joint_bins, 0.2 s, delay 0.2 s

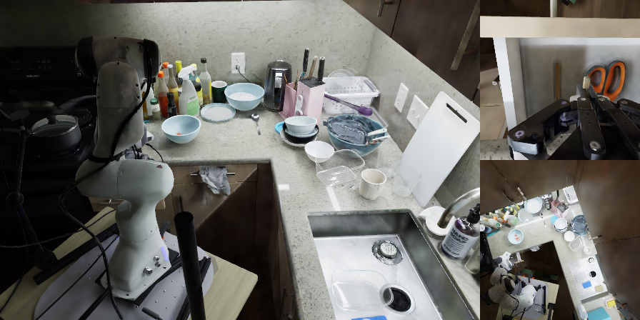R joints 24 24 17 -144 -7 168 17, 328 328 -36, -5 8 -100, -49 86 9, 5. Camera -475 -581 919, 71 35 -61, 45 -89 0

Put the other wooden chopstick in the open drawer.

142 142 116 130 132 149 129 0
